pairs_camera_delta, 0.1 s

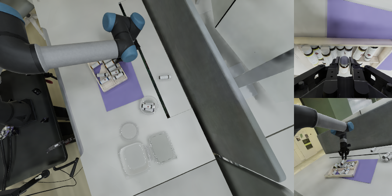R -196 -245 864, -53 45 72, 52 84 -15, 20. Camera 887, 0 -17 -99

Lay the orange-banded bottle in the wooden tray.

position x=+0 y=+3 z=+17 rotation rx=-1.0 ry=-1.6 rz=+0.3 grip=-20
